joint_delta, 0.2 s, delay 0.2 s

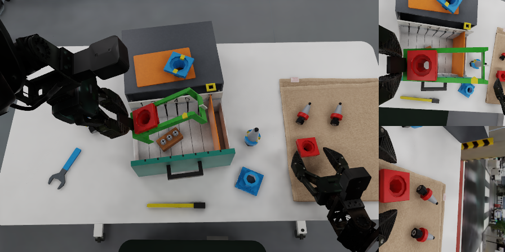R joints -27 -74 86 -104 -64 -32 -32, 440 -334 48, 90 10 -42, 11 -99 1, 74. L joints -108 56 -91 -120 60 67 -44, 422 136 289, 6 -37 -93, -99 -17 0, 26. Camera 174 -3 850, 39 1 -92, 0 -100 -1

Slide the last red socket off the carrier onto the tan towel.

R499458500445504506486501 L500500500500500500500474
